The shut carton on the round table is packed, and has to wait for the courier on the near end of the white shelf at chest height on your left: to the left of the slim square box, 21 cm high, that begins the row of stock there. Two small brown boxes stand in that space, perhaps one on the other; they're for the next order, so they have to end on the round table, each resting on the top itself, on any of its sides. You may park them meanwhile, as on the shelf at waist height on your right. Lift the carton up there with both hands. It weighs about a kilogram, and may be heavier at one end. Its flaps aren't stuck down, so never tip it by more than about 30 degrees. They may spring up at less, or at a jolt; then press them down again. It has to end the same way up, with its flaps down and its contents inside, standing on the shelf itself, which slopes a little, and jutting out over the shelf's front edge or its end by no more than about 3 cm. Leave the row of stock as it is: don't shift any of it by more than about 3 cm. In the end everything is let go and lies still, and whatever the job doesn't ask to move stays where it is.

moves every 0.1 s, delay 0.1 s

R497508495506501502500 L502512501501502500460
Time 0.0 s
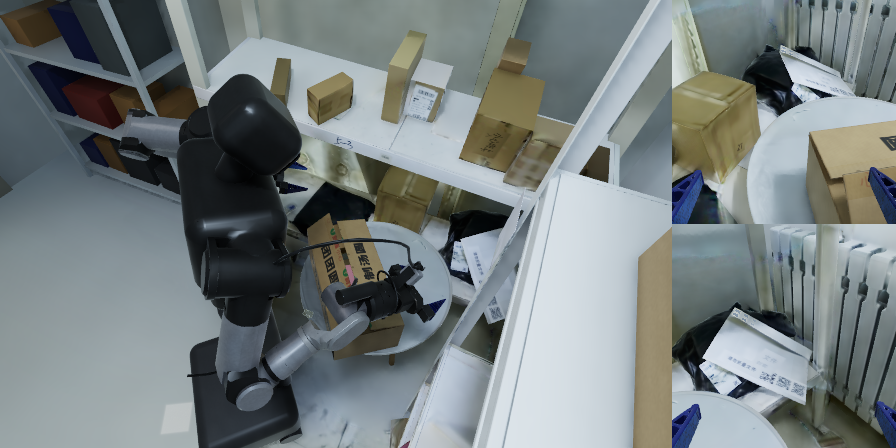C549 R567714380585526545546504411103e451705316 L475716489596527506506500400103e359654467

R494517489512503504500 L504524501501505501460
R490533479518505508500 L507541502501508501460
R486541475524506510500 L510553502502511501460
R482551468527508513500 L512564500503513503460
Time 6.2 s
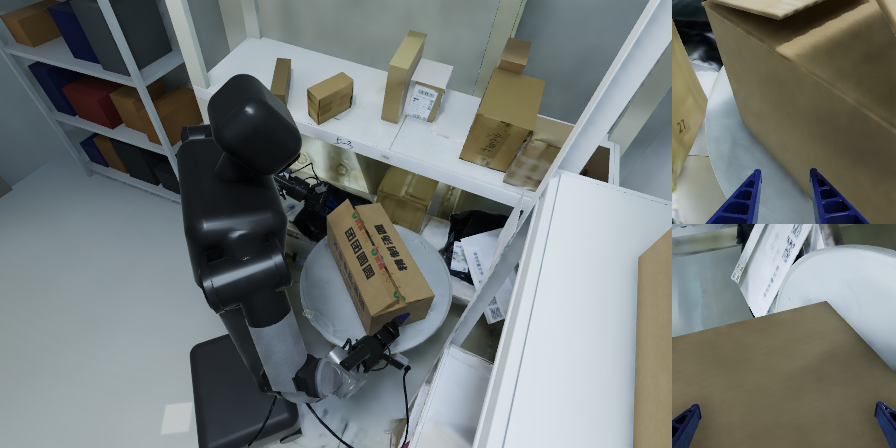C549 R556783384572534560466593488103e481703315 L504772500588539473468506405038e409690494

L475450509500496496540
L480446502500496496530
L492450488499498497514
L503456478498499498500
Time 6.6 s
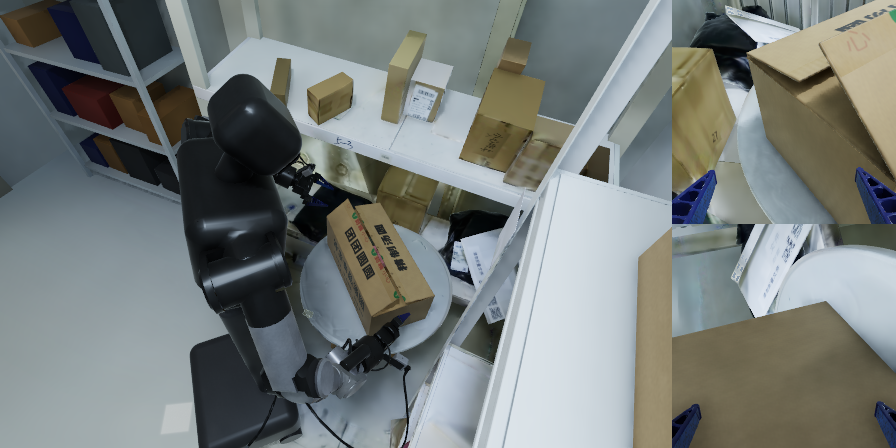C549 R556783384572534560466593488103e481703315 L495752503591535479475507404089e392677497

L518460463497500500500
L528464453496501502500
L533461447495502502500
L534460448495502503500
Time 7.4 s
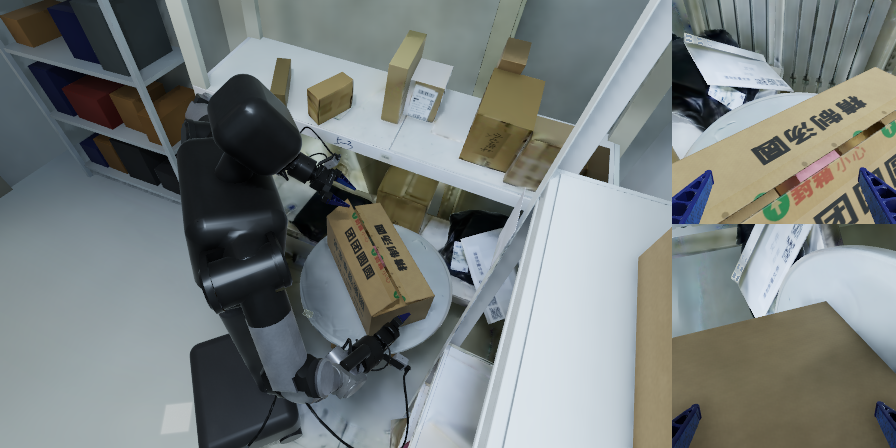C549 R556783384572534560466593488103e481703315 L518717466586542471474488404091e400658508

L523445470496505507500
L517448478496504508500
L512452489497501507500
L509453495499500505500
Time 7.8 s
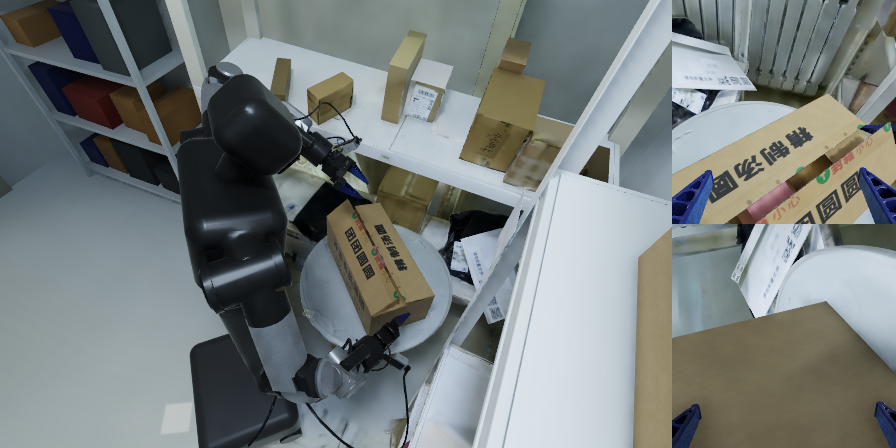C549 R556783384572534560466593488103e481703315 L524698457579550465472478407091e415640514

L503451505501496506500
L501446514502492505500
L496442524505488503500
L491441534507484503500
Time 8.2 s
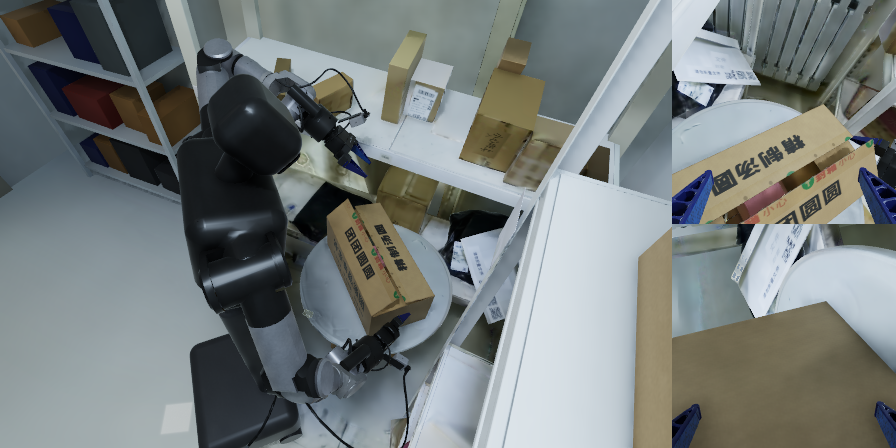C549 R556783384572534560466593488103e481703315 L525677461577557472483476404091e414622510

L485444541510480502500
L483447546511478501500
L478453548511477501500
L475455551511476501500
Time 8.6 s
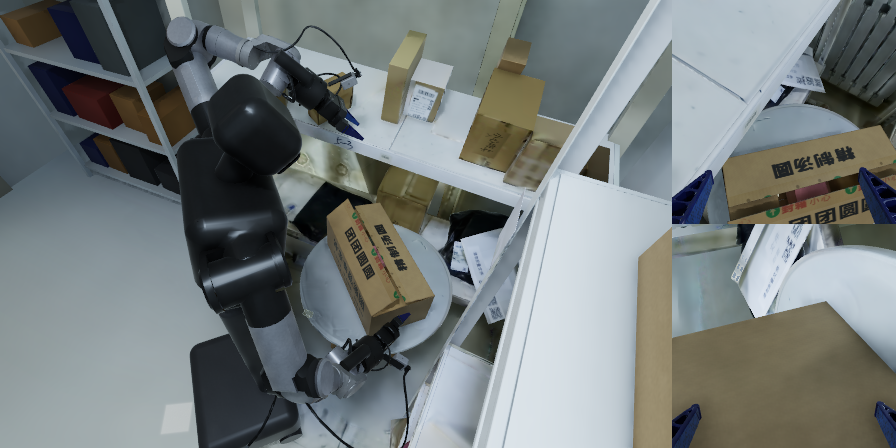C549 R556783384572534560466593488103e481703315 L517653482578562509519490402091e401601495

L467463551508474501500
L463468551506472501500
L456477551504470503500
L453482549502470503500
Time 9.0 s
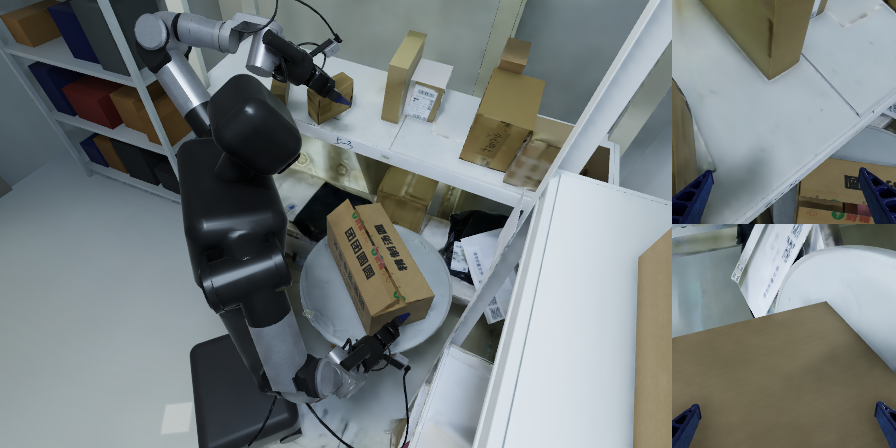C549 R556783384572534560466593488103e481703315 L503641501567562541552499415091e393593482

L448490547500469502500
L445495545498468502500
L443501542496469503500
L442505541495469502500
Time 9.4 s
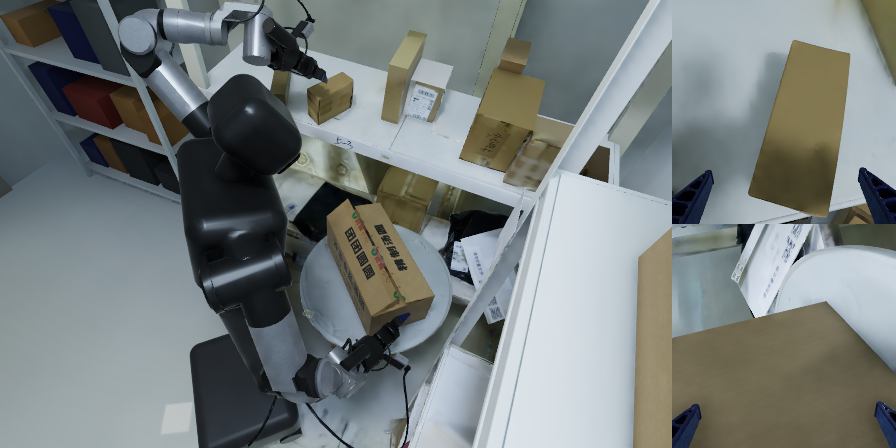C549 R556783384572534560466593488103e481703315 L481637521540565565585501447091e389588470

L442509538494470501500
L444511535493472501500
L456517530494478502500
L467522525496483503500
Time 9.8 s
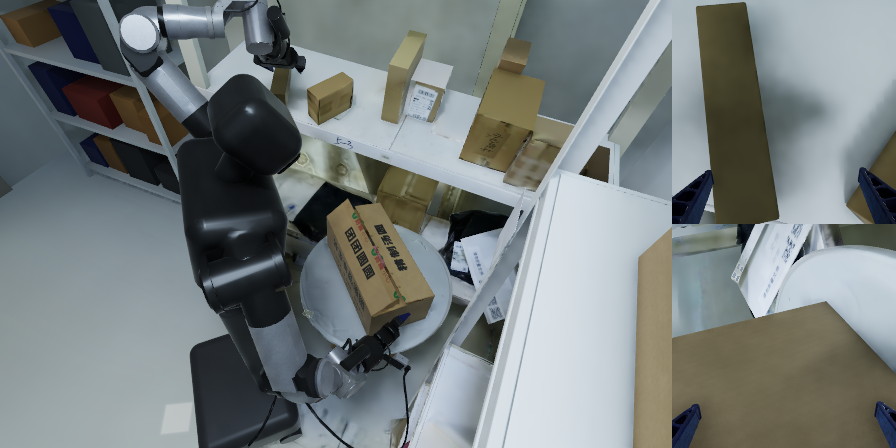C549 R556783384572534560466593488103e481703315 L456642537507572569599500490091e391586468

L482524517497490503500e508502514
L493523511498496503500e506503516
L497513504
L499505500
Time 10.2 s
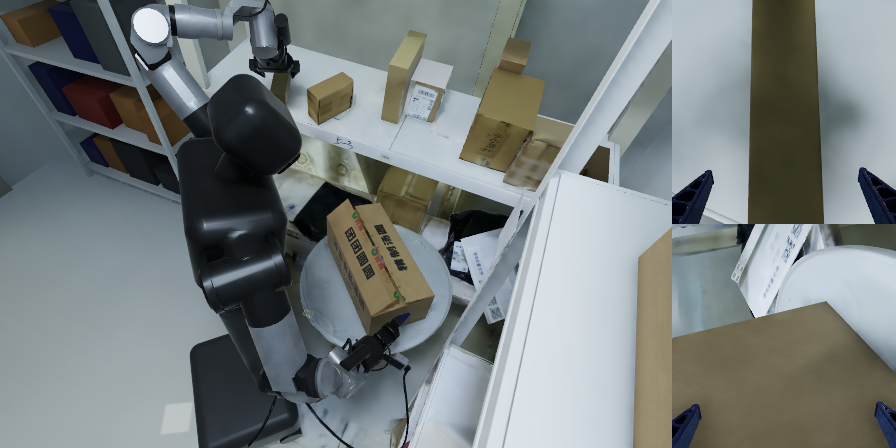C549 R556783384572534560466593488103e481703315 L451650543499574568600503499091e393586471

hold
hold
L500508506
L500516513
L499523517
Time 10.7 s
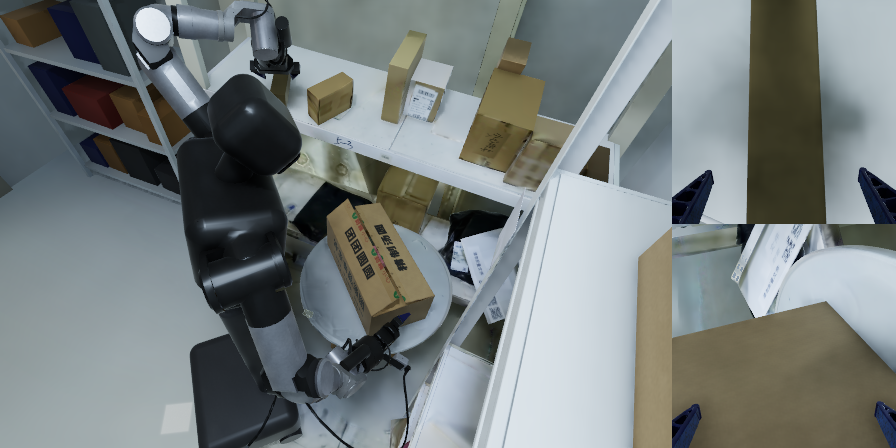C549 R556783384572534560466593488103e481703315 L451652545499574568600503499091e394587473

L499525519
L499522517
L499517514
L499509508
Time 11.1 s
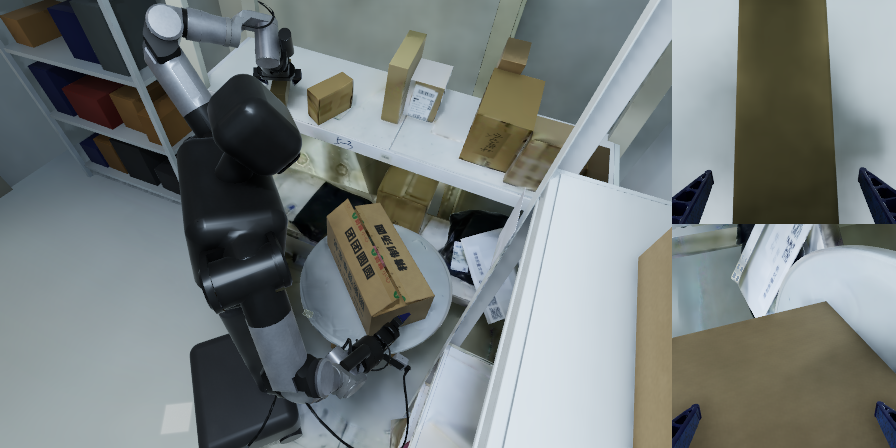C549 R556783384572534560466593488103e481703315 L451662553498574567600503499091e397588478

L499503502
hold
hold
L501500500500500500460
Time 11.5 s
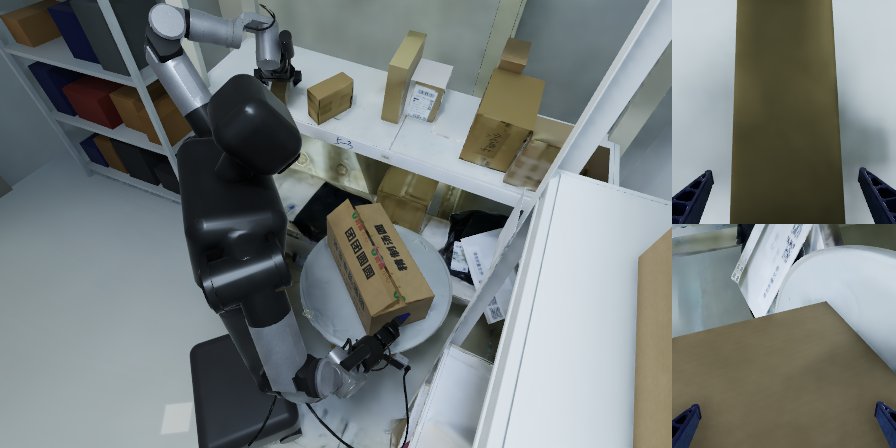C549 R556783384572534560466593488103e481703315 L451663553498574567600503499091e397589479

L501500500500500500460
L500500500500500500460
L500500500500500500460
L500500500500500500460
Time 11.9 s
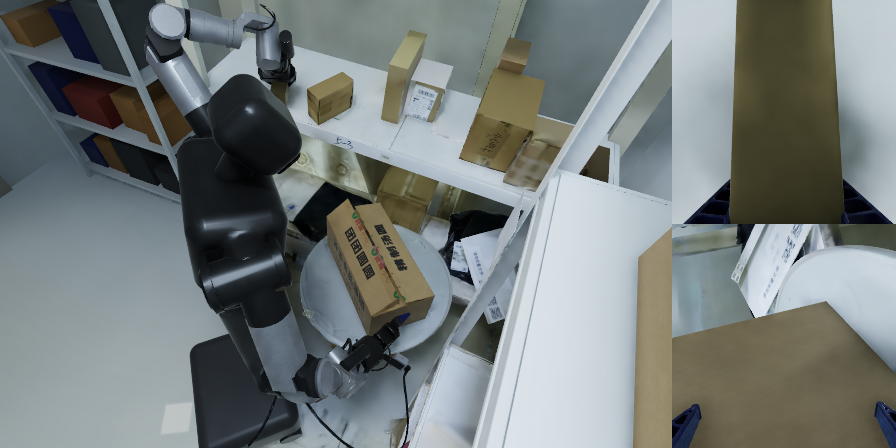C549 R556783384572534560466593488103e481703315 L451663553498574567600503499051e397589479

L500500500500500500460
L500500500500500500460
L500500500500500500460
L500496500
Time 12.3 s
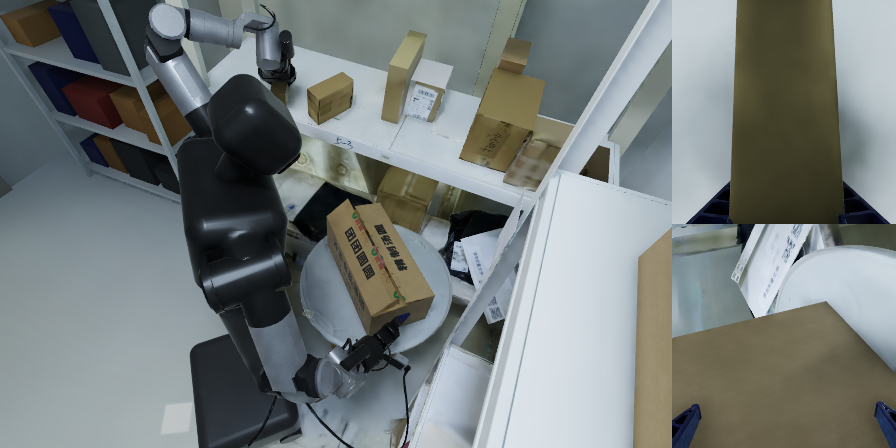C549 R556783384572534560466593488103e481703315 L451663553498574567600503499049e397589479

L500492500
L500484501
L500478501
L501477501
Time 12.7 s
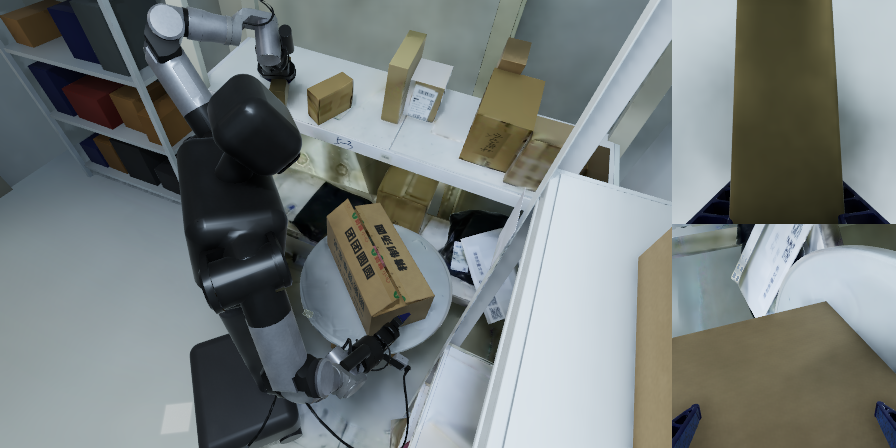C549 R556783384572534560466593488103e481703315 L451658553498575567600504499049e397588478

L501479501
L500488501
L500495501
hold
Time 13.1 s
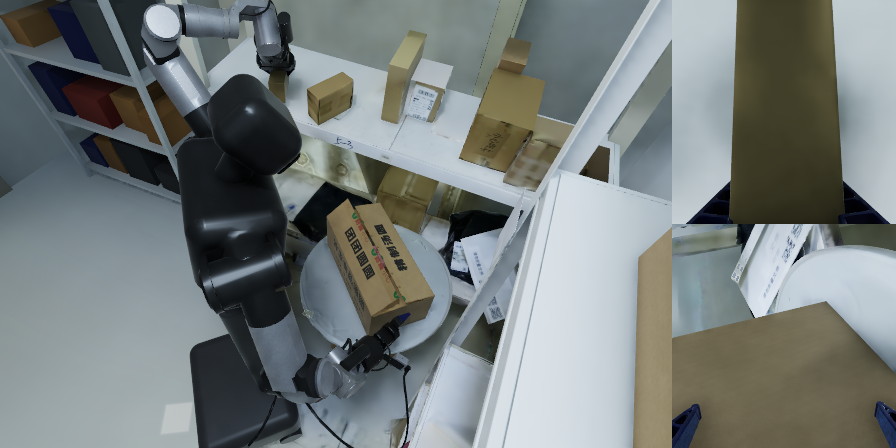C549 R556783384572534560466593488103e481703315 L451653553498574567600503499049e396588477

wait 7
L502492491501505500490
L504484482502510500490
L509476468504517500490
L513472457505523500490
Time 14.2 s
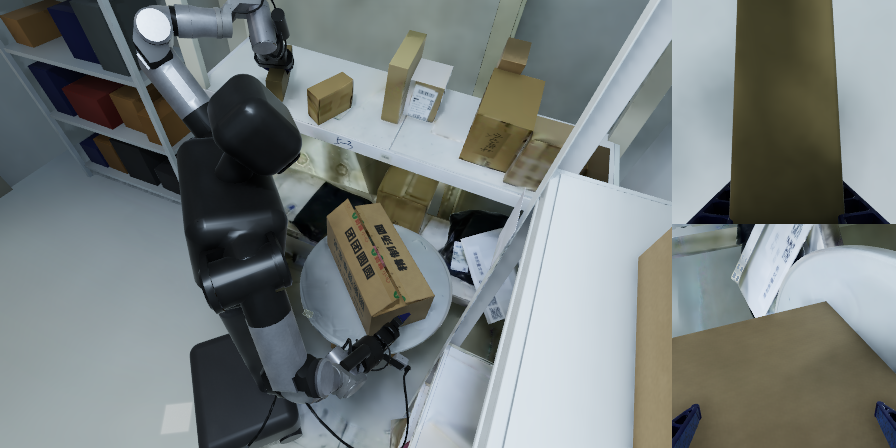C549 R556783384572534560466593488103e481703315 L452648548505573569599504488049e391589473

L520470448505529499490
L524471442504531499490
L530477439503532498490
L534484438502533498490e480529516
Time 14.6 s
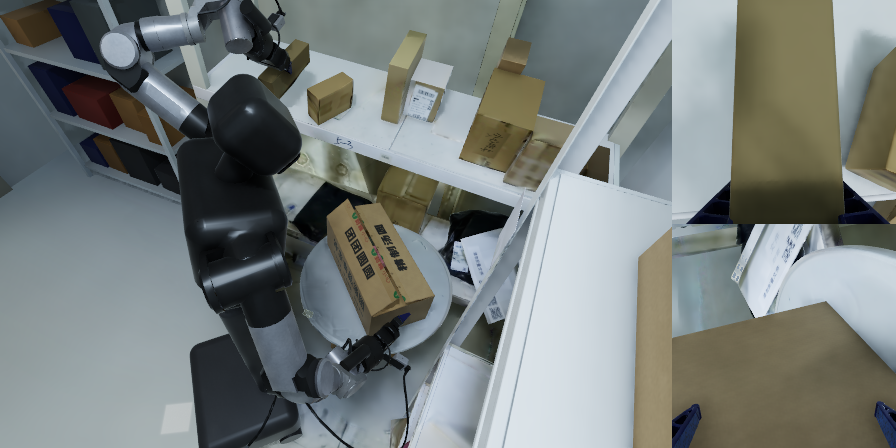C549 R556783384572534560466593488103e481703315 L461636525534569564585506448049e377596466

L538497439500533498490e491524526
L541505440499532498490
L543515443497530499490
L544521446495528500490
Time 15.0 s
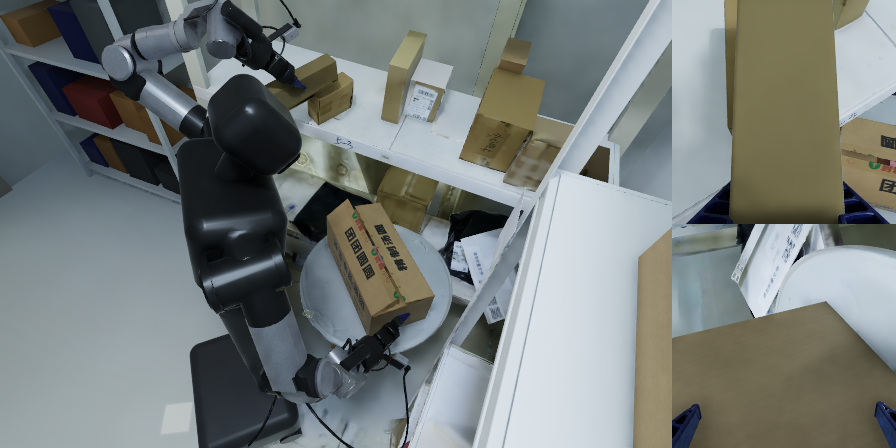C549 R556783384572534560466593488103e481703315 L480636497564568536547503412049e376605477

L544530449493526501490
L544535452493525501490
L542539455492524502490
L541540455492524502490
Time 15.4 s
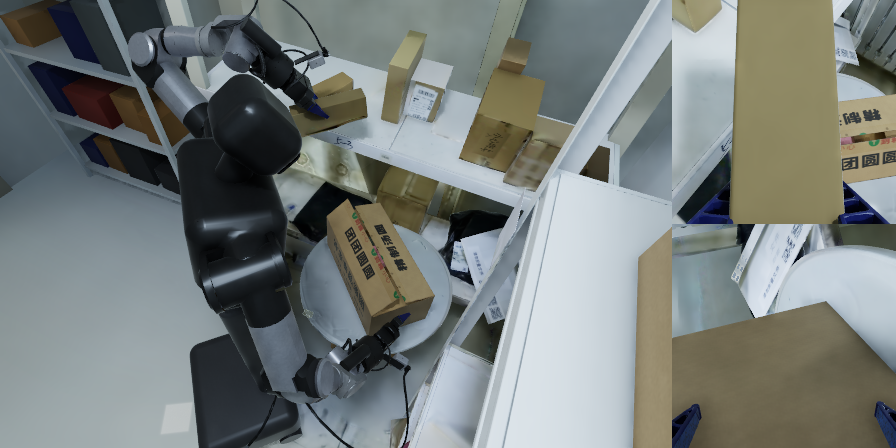C549 R556783384572534560466593488103e481703315 L496647479571570508516495401049e386606490

L538545456492524502490
L534548456492524502490
L526554458493523502490
L520557459495522501490
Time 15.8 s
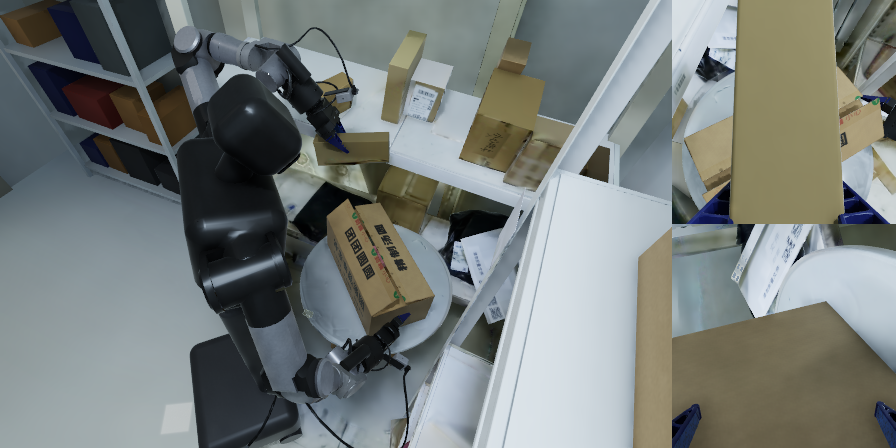C549 R556783384572534560466593488103e481703315 L513668459566570473476485404049e409616506

L508562463496521502490
L500564466497520502490
L489567473499517501490
L480567476500516500490e510542506
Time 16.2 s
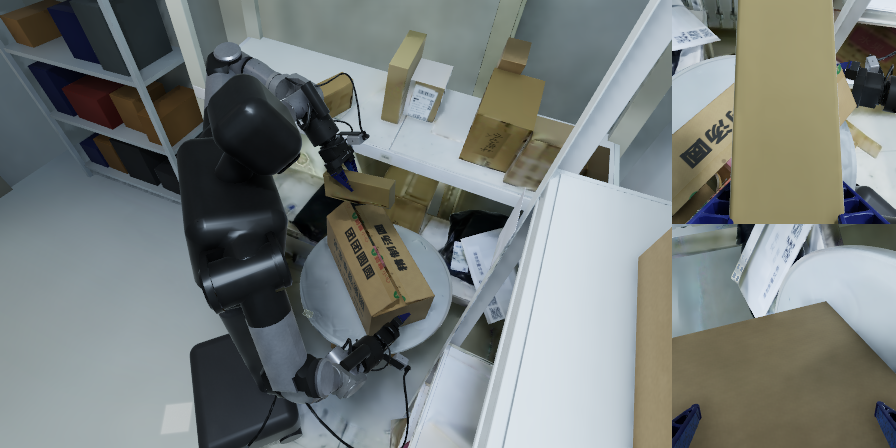C549 R556783384572534560466593488103e481703315 L515691447556570455452483414049e423630513

L469566480501514501490e501539504
L465563483501512500490
L461562487503511500490
L458561488503509500490
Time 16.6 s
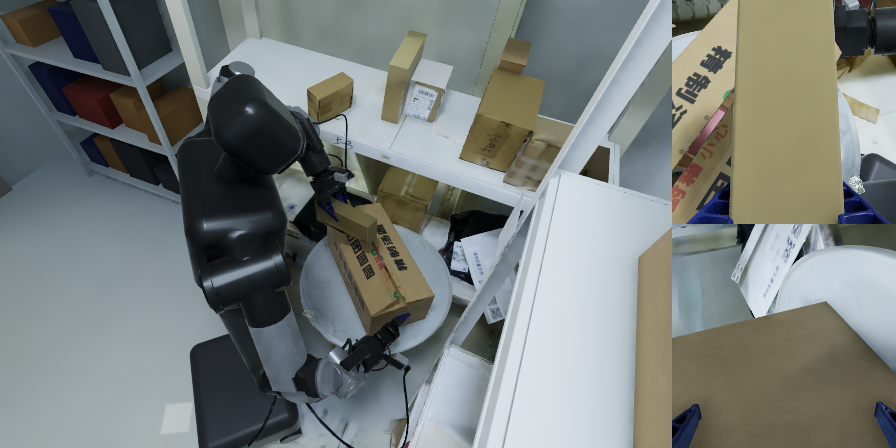C549 R556783384572534560466593488103e481703315 L502722440546572448433489426049e423646514

L458560486503509500490
L458560484504509501490
L465556481505507501490
L470553478505506502490
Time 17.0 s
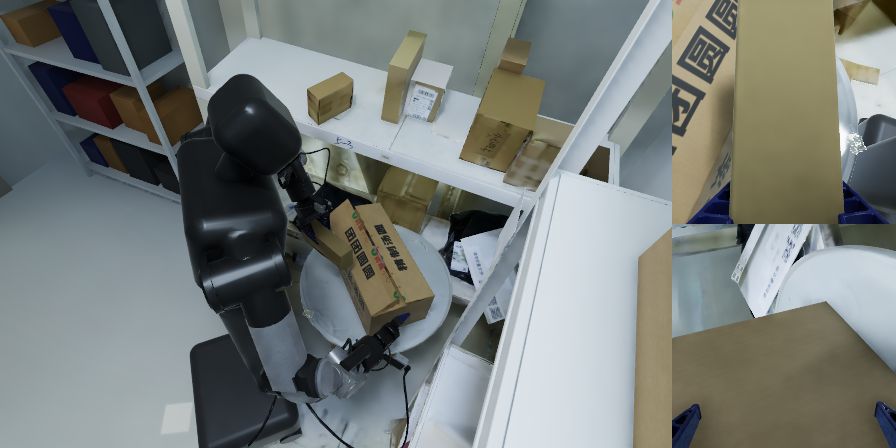C549 R556783384572534560466593488103e481703315 L487747436541576449424497435049e419661511

L482556481504503503490
L493562488505500503490e495553474
L503564496504497502490e498548472
L510564501503495502490
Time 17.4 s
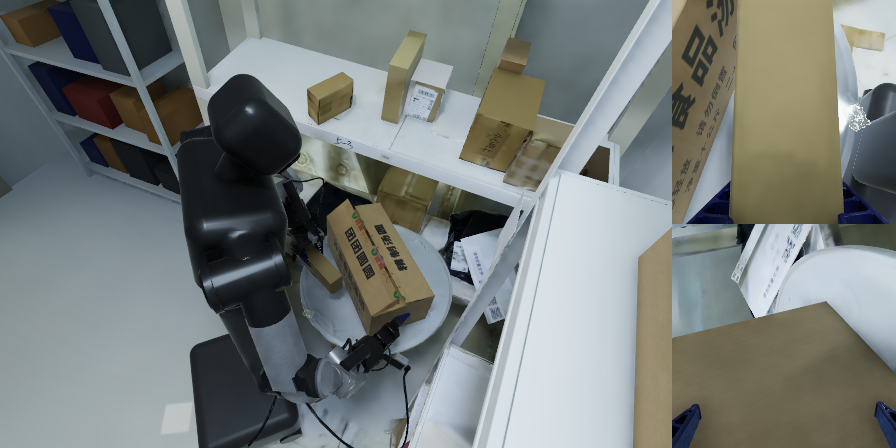C549 R556783384572534560466593488103e481703315 L484772431538580454423499436049e418680503

L510554504502496501490
L509542503501497501490
L506530502
L502522498
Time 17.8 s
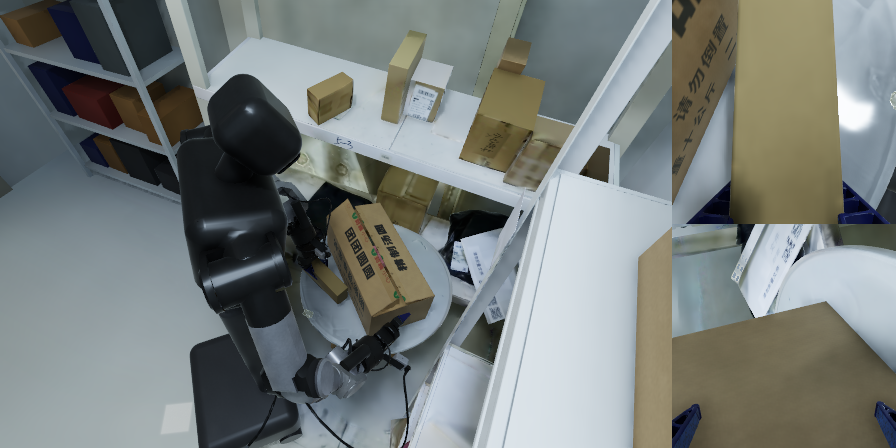C549 R556783384572534560466593488103e481703315 L488790433539582458426500433049e421691495

L500518497
L500517497
L500509497
L499502497
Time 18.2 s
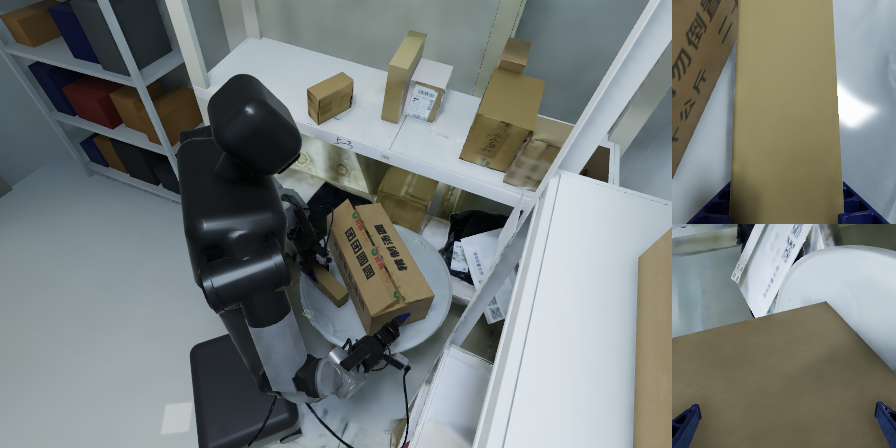C549 R556783384572534560466593488103e481703315 L488797433538582458426500432048e423694493

L500499496
L500499496
L500499496
L500499496
L500499497
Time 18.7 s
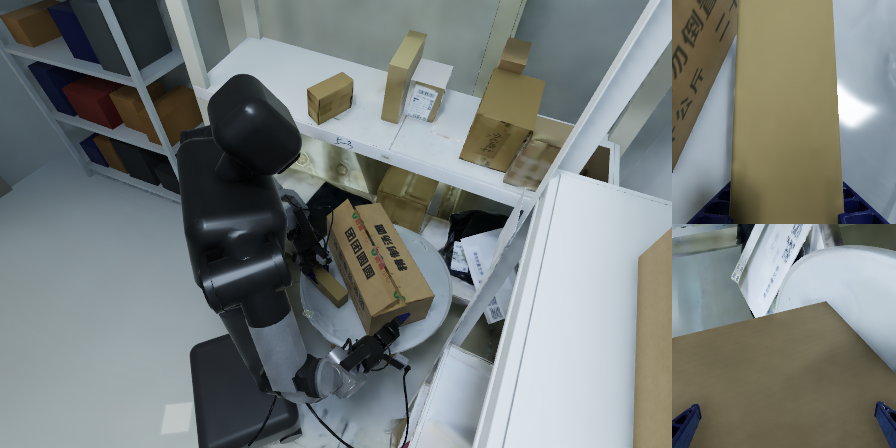C549 R556783384572534560466593488103e481703315 L488797433539582458426500433048e423694493

hold
hold
hold
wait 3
L500500501500500500534
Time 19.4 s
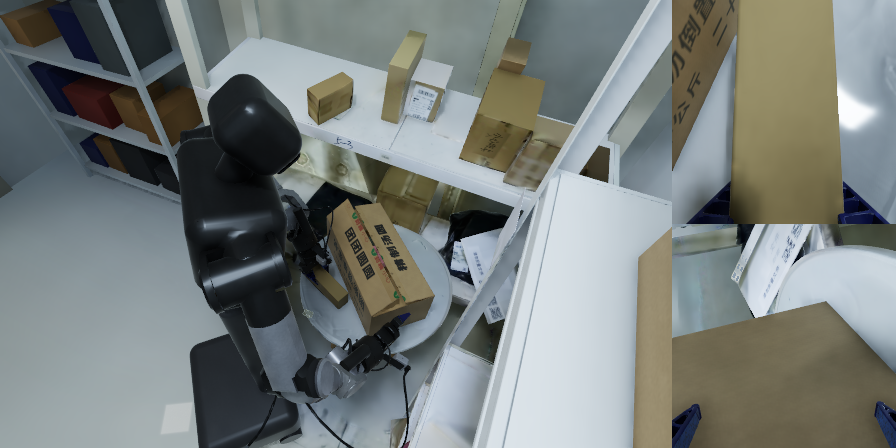C549 R556783384572534560466593488103e481703315 L488797432539582457426500433048e423694492

L500500501500500500534
L500501500500500500527
L500501500500500500507
hold
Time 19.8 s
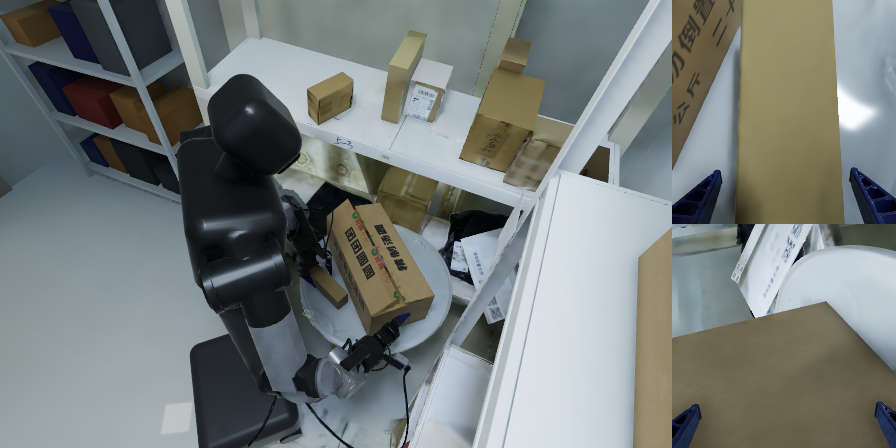C549 R556783384572534560466593488103e481703315 L488797432539582457426500433081e423694493

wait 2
L498491502
L497481504
L495471507
L494465507
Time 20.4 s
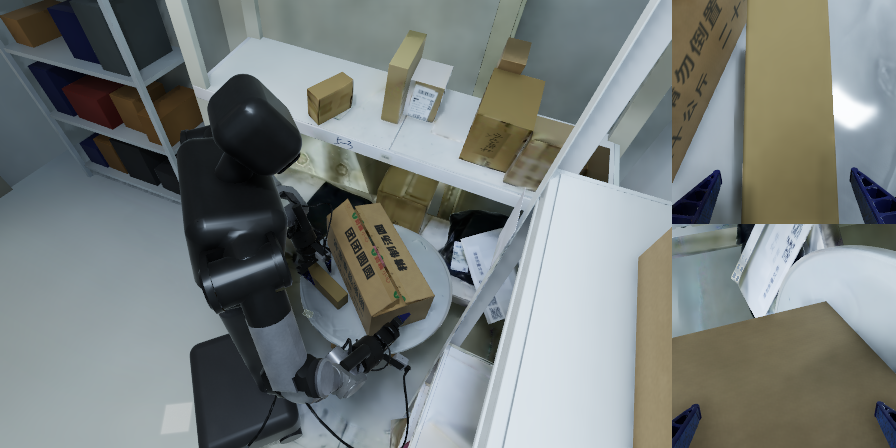C549 R556783384572534560466593488103e481703315 L486790434538582457426500433081e421690496

L495471505
L497478503
L498489501
L499497501
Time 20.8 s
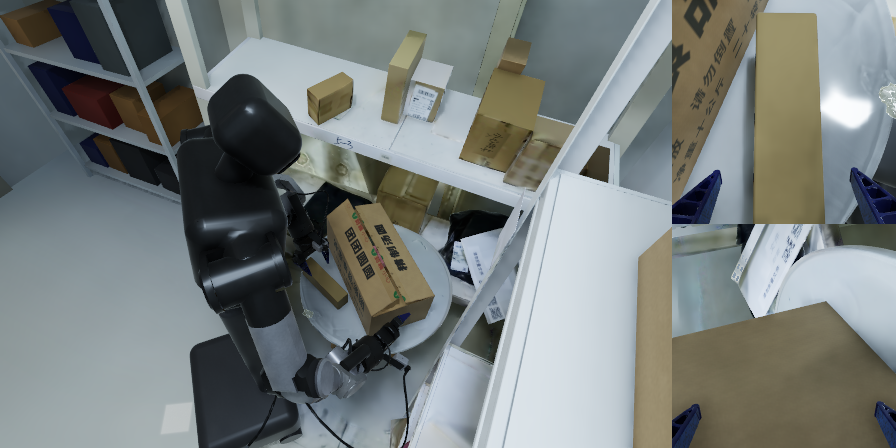C549 R556783384572534560466593488103e481703315 L485781435539582457426500433081e418685500

hold
hold
hold
L495489503499497503522
L491477505498495505522
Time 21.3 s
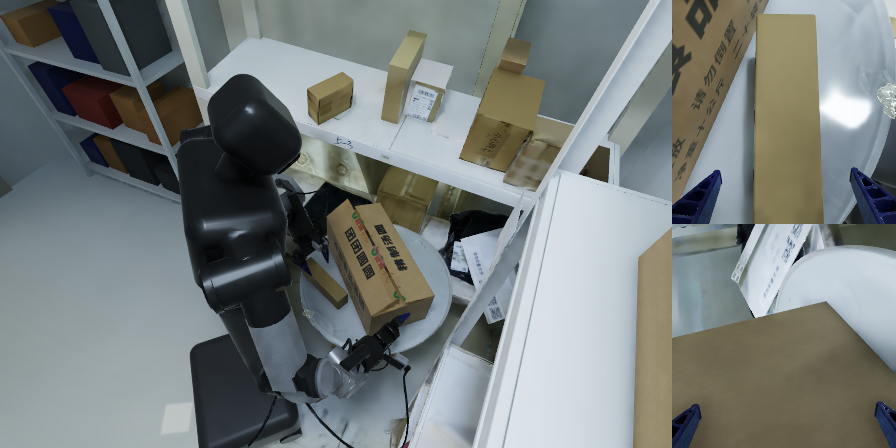C549 R556783384572534560466593488103e481703315 L484779436538582457427498431091e417682502

L491460507496492508511
L491449508494490510500
L502438511495490508500
L509432513497490508500
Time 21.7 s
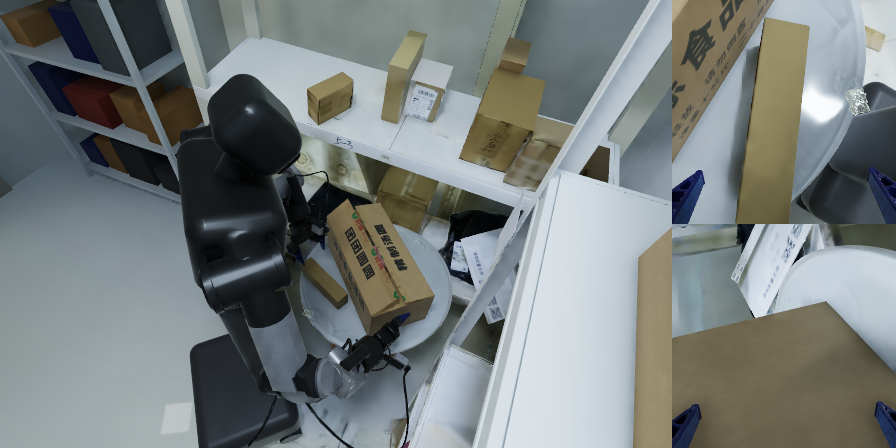C549 R556783384572534560466593488103e481703315 L480760440532584457440482422102e417670508

L524432513499491505500
L534436513501493503500
L541440514503494500500
L545442515505494498500e525486502
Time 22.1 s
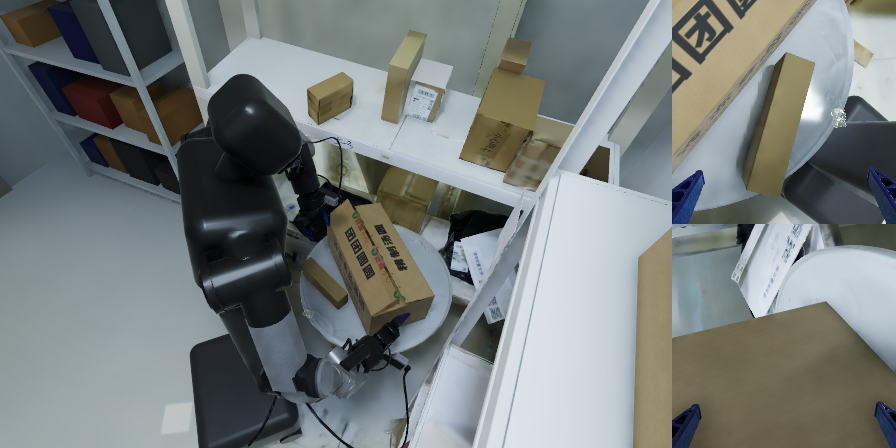C549 R556783384572534560466593488103e481703315 L490736445530586460451478416102e423656513

L542441517505492498500e523487501
L540439519504491497500
L534438523505490496500
L529437526506488496500
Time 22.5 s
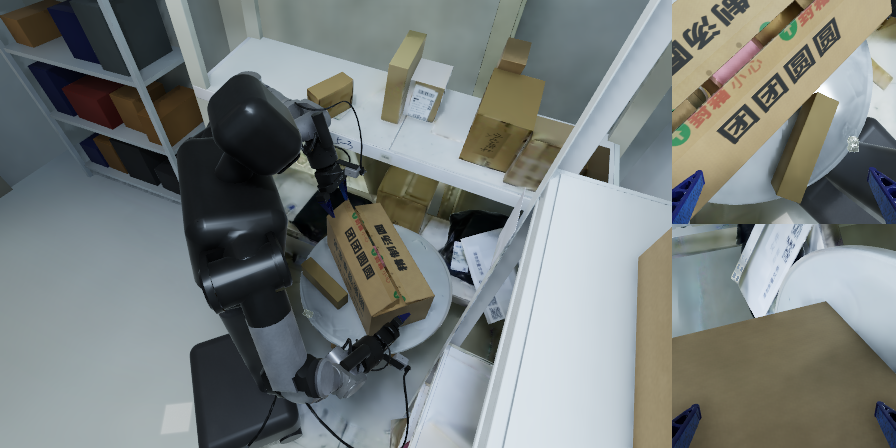C549 R556783384572534560466593488103e481703315 L505712452536588469462484409102e432648514

L522435529507486495500
L517434531507485493500
L509435534507484492500
L503436535507483492500
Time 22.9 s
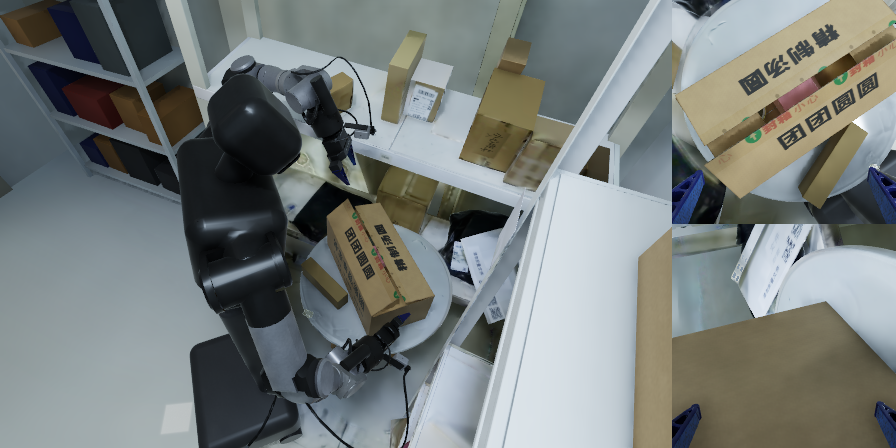C549 R556783384572534560466593488103e481703315 L513685464547587487481495402102e434636513

L495437537508482491500e486475497
L490438538508481490500e482475496
L484443541507480491500
L480446544507479491500
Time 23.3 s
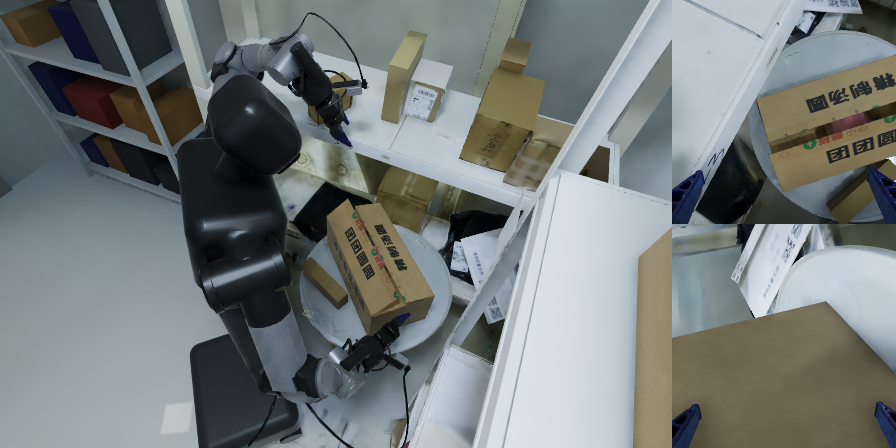C549 R556783384572534560466593488103e481703315 L509657483558580514513508401102e425624511

L474456550506476493500
L469465554505475496500
L467479555503475499500
L467490554501476500500
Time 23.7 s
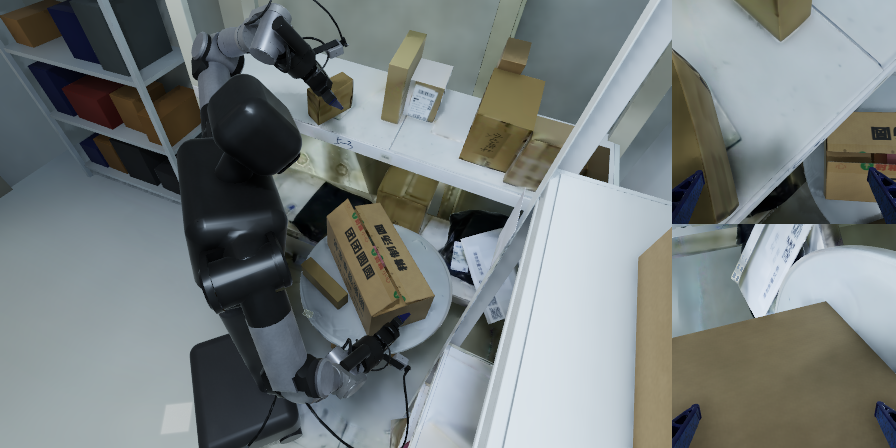C549 R556783384572534560466593488103e481703315 L498643502555574538544513411102e414616508

L472501545500480502500
L478507536499484503500
L491512523496491502500
L500515515495496501500e493493493
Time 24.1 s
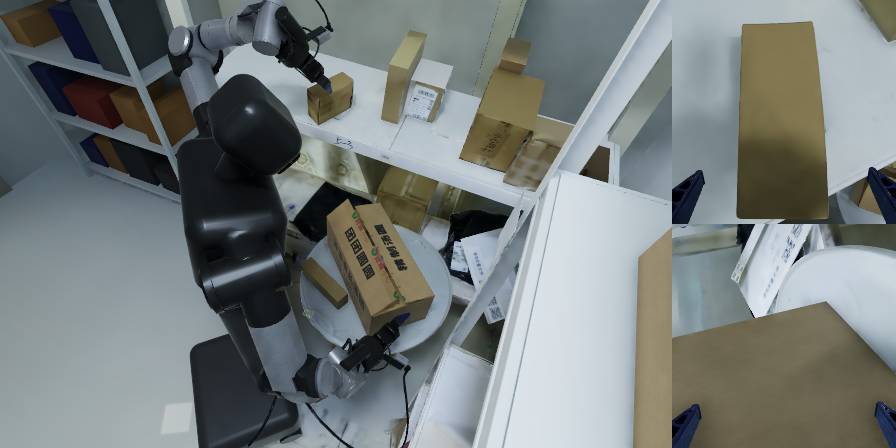C549 R556783384572534560466593488103e481703315 L488644520541576550566513426102e403609502

L501510507497499500500e495495495
L499504503
hold
hold
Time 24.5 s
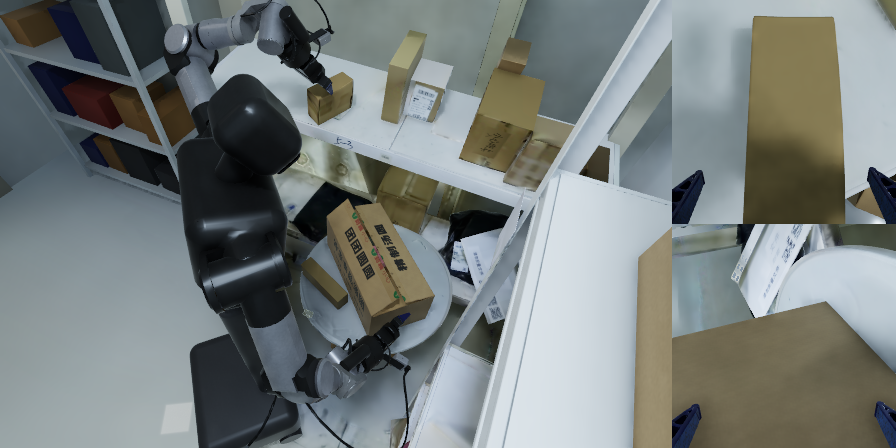C549 R556783384572534560466593488103e481703315 L489647522541578548567511426102e402608501

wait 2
L505508505
L510516509500501501500
L512524511
L514526513499502501500
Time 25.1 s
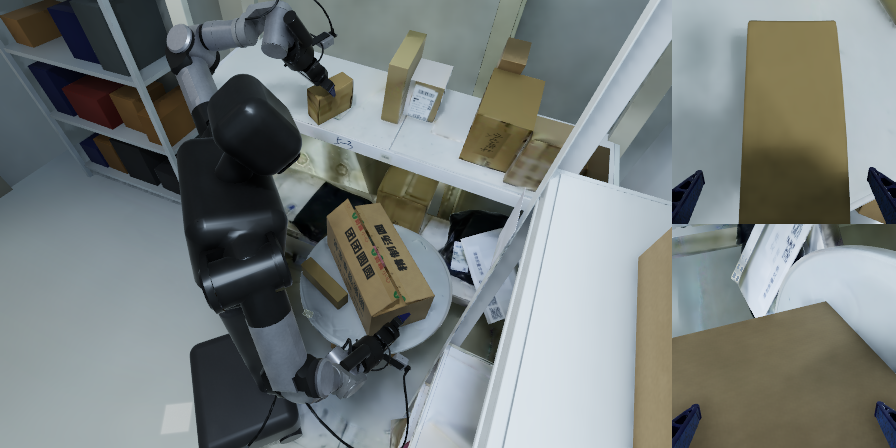C549 R556783384572534560466593488103e481703315 L491650525541577549566512426102e403609502

L512523512
L509519510500501500500
L505510505
L500504501
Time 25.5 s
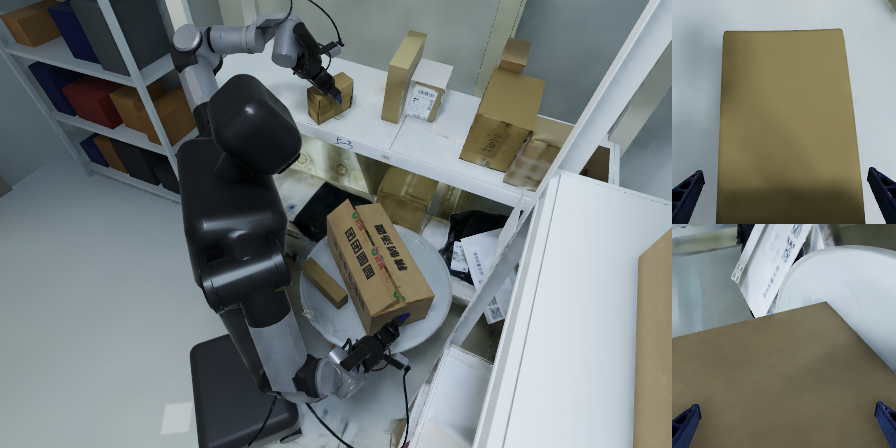C549 R556783384572534560466593488103e481703315 L496659529542577547564511424102e405610504

hold
hold
L500500500500500500460
L500500500500500500460
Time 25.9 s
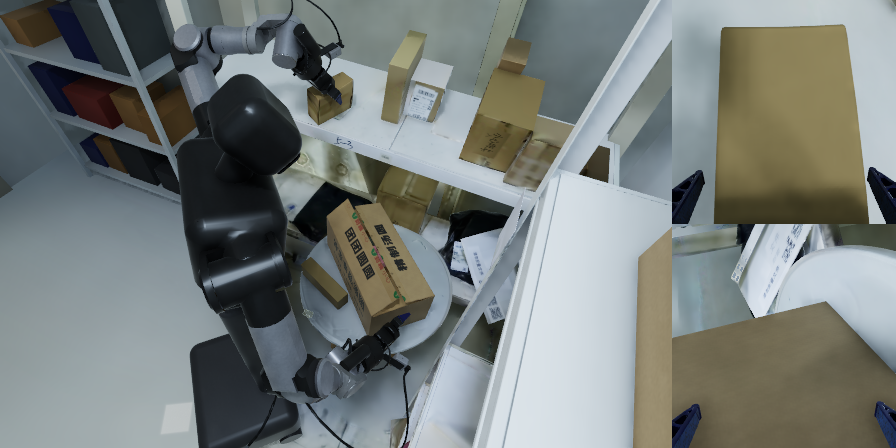C549 R556783384572534560466593488103e481703315 L496659529542578547564512424095e405611504

L500500500500500500460
L500500500500500500460
L500500500499500500460
L500500500500500500460
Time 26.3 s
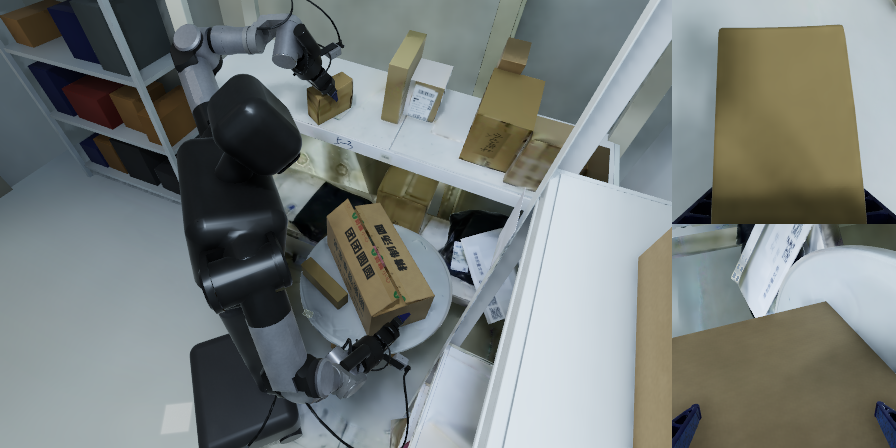C549 R556783384572534560466593488103e481703315 L496659529542578547564512424061e405611504

L500501500500500500460
hold
L500496500
L500492500
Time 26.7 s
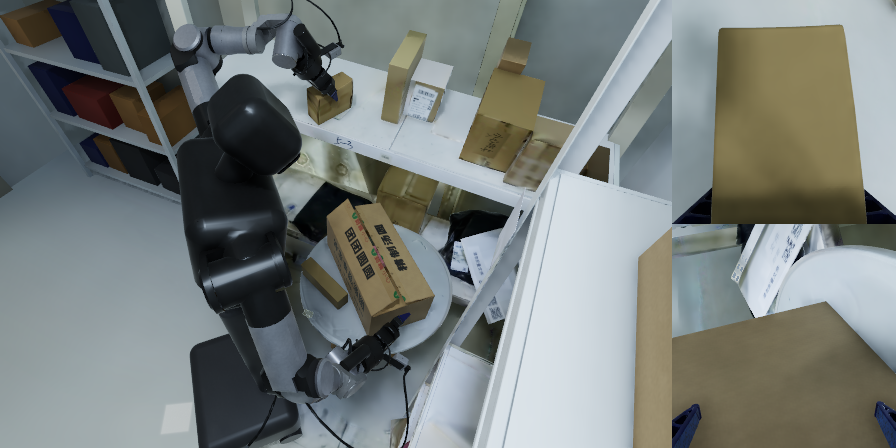C549 R556783384572534560466593488103e481703315 L496659529542578547564511424061e405611504

L501484500
L501479500
L502478500
L502480500
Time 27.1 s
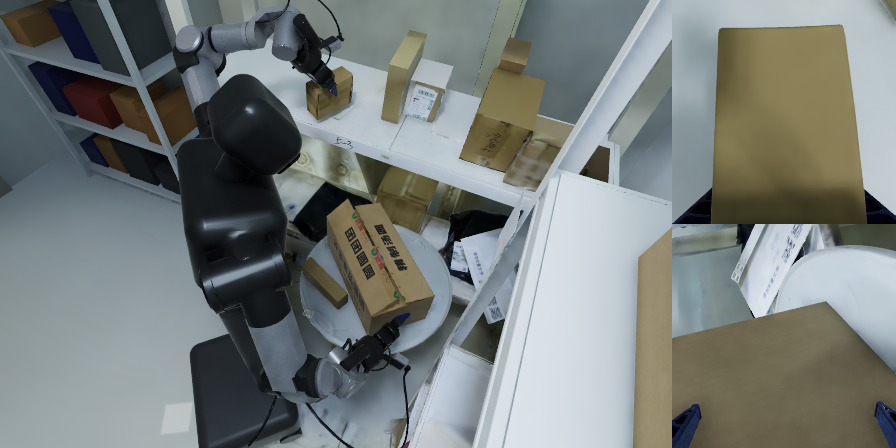C549 R556783384572534560466593488103e481703315 L496652529541578547564512424061e407612505

L502488500
L501495501
hold
hold
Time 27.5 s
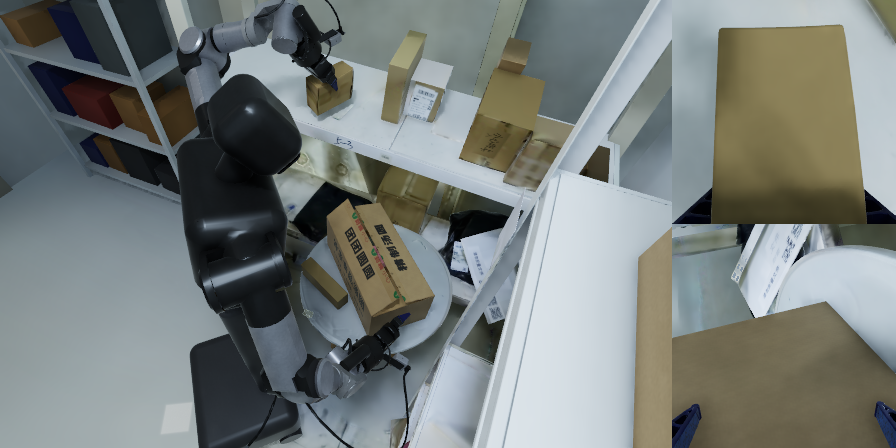C549 R556783384572534560466593488103e481703315 L496649529542578547564511424061e409613506

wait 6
L503498488500504501490
L506496477501507501490
L511496459501513501490
L513497448500517501490
L517500438499522501490
